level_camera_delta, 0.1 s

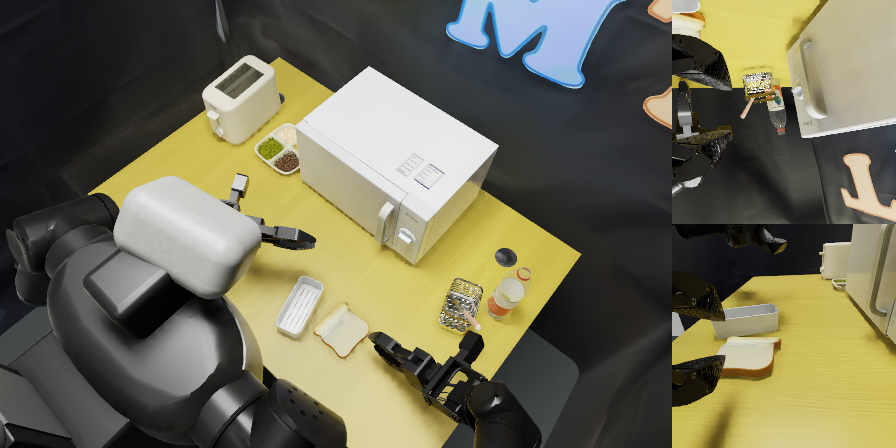R 82 1098 327, -64 50 58, 37 87 -33, 37. L -63 987 527, 98 14 -13, 10 -96 -25, 44. Camera 1194, -1 86 50, 100 1 0

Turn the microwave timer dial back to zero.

R500500500500500500501 L512517494515501504501
